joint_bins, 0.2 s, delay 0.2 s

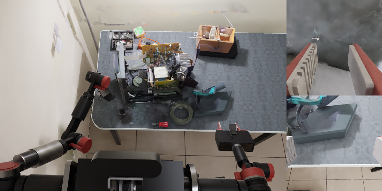R joints 66 -70 -70 -135 27 64 1, 308 -415 201, 76 -2 -65, -1 -100 2, 70. L joints -120 -114 103 -61 8 84 -144, 529 162 57, 17 -17 -97, 85 53 5, 27. Camera -39 -47 1383, 38 2 -92, 2 -100 -1

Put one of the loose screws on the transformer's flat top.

128 128 128 128 128 128 128 255 128 128 128 128 128 128 128 96
